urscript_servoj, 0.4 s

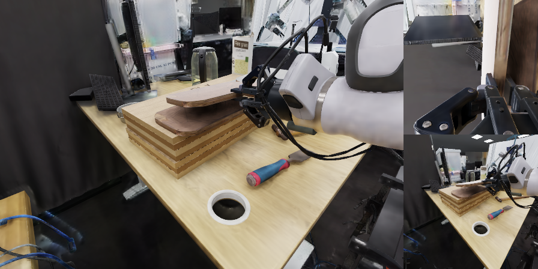R joints 15 -3 22 -162 -136 116 77, 475 176 202, 99 -5 -16, -16 3 -99, 15. Camera 164 513 357, 70 -51 -50, -61 -79 -4
servoj([0.2600, -0.0595, 0.3848, -2.8302, -2.3663, 2.0326, 1.3377])
rq_move(211)

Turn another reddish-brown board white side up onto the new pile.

servoj([0.2348, -0.2725, 0.3276, -2.6551, -1.8002, 2.4021, 0.9112])
rq_move(255)
